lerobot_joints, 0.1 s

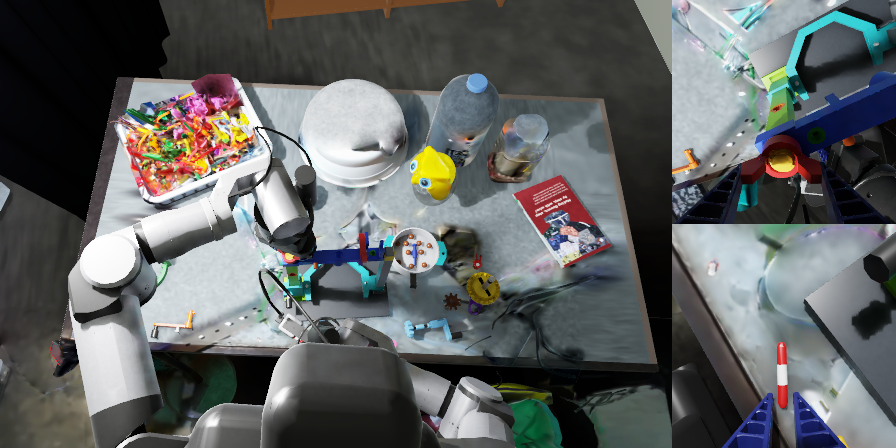R joints -32 -18 60 -89 -24 58 -86, 293 56 16, 23 41 -88, 88 -48 1, 16. L joints -94 47 -74 -85 91 84 47, 424 87 295, 8 -3 -100, -33 -94 0, 55. Camera 39 -12 1326, 40 0 -91, 5 -100 2
{"right_j1.pos": -32.1, "right_j2.pos": -18.1, "right_j3.pos": 60.1, "right_j4.pos": -88.7, "right_j5.pos": -23.9, "right_j6.pos": 58.2, "right_j7.pos": -85.5, "right_grip.pos": 16, "left_j1.pos": -93.7, "left_j2.pos": 46.7, "left_j3.pos": -73.5, "left_j4.pos": -85.1, "left_j5.pos": 91.3, "left_j6.pos": 84.4, "left_j7.pos": 47.3, "left_grip.pos": 54}

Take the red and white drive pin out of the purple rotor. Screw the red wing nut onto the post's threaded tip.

{"right_j1.pos": -32.2, "right_j2.pos": -18.0, "right_j3.pos": 60.1, "right_j4.pos": -88.5, "right_j5.pos": -23.9, "right_j6.pos": 58.2, "right_j7.pos": -85.5, "right_grip.pos": 21, "left_j1.pos": -91.6, "left_j2.pos": 46.3, "left_j3.pos": -70.5, "left_j4.pos": -85.0, "left_j5.pos": 89.9, "left_j6.pos": 85.9, "left_j7.pos": 63.9, "left_grip.pos": 40}
